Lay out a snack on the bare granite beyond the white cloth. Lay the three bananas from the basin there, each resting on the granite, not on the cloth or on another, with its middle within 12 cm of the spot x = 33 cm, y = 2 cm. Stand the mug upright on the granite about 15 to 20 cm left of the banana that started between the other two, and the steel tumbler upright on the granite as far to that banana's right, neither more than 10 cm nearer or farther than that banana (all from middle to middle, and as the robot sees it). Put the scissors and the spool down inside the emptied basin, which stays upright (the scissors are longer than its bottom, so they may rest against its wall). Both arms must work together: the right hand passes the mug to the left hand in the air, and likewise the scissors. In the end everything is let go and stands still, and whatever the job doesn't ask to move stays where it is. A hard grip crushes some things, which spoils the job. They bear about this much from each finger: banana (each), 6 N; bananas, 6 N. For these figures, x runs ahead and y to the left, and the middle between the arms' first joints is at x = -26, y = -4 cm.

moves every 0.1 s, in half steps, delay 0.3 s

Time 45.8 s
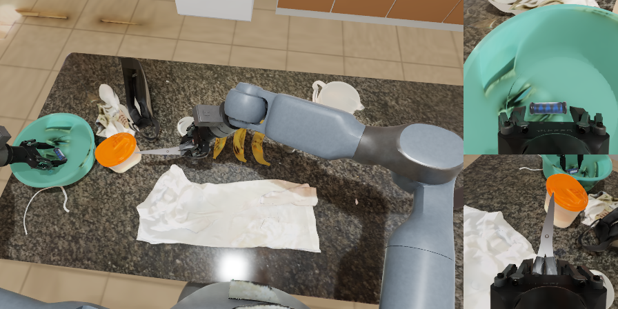C566 R461689338440580500478483596037e584611295 L350717348527588539566512426072e368610248

hold
hold
hold
hold
hold
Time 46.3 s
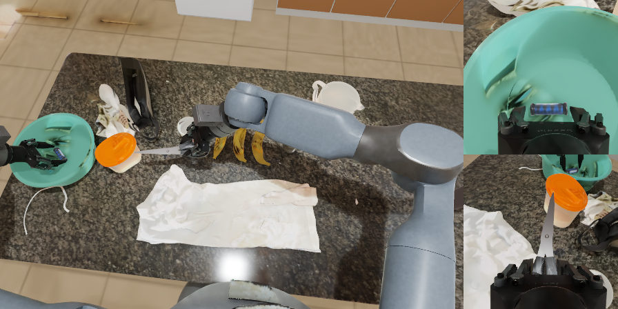C566 R461689339440580501478483596037e584611295 L350717349527588540567513426073e367610247

hold
L493478491
L486456481
L481414472504508498500
L484388461504516496500
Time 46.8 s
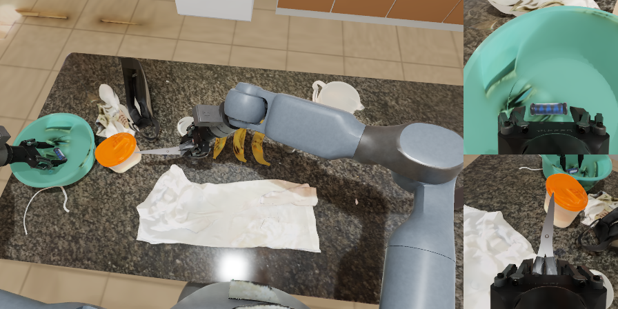C566 R461689338440580501478483596037e584611295 L350716348527588539566512426073e367611246

L500376466506516495494
L523378471508516497494
L563398483508518495493
L590416495508518495500
L619438502506520495495
